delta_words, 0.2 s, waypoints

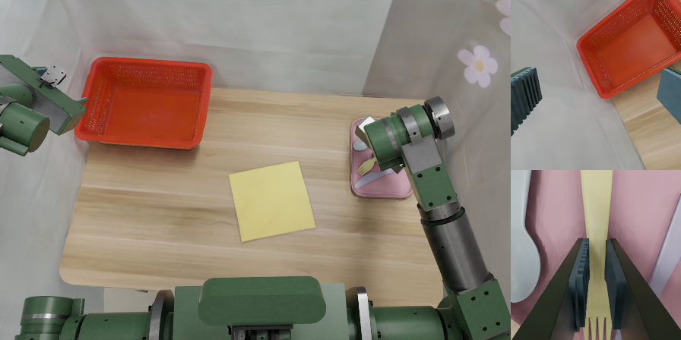R 348 1155 476, 15 98 14, 66 0 -75, 12. L -371 755 451, -2 81 59, 78 38 -50, 86. Camera 1176, 0 94 35, 100 0 0

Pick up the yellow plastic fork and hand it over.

R up 4 tipaway 0 close 12 L down 2 near 1 tipaway 0
